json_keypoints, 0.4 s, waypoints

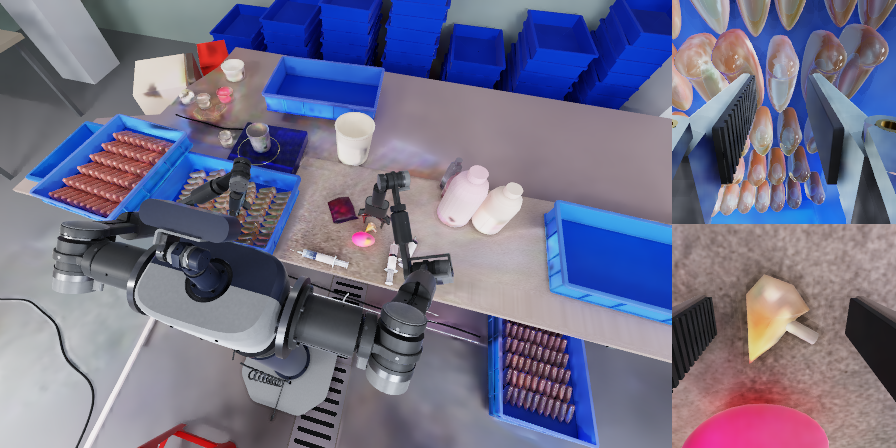R 557 -277 25, 12 -1 -99, -8 -100 0, 69. L 395 287 95, -8 33 -94, -100 -5 7, 29. Camera -135 -289 1122, 50 13 -85, 26 -96 1
{"right": {"points": [542.8, -276.6, 143.9, 560.7, -232.6, 24.9, 553.4, -321.7, 24.5]}, "left": {"points": [404.7, 247.3, 207.6, 370.2, 286.1, 96.6, 419.4, 288.5, 93.1]}}

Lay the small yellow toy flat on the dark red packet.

{"right": {"points": [544.1, -275.6, 124.7, 562.1, -232.5, 5.7, 554.8, -320.3, 5.4]}, "left": {"points": [404.5, 247.4, 207.3, 370.3, 286.2, 96.3, 419.1, 288.7, 92.9]}}
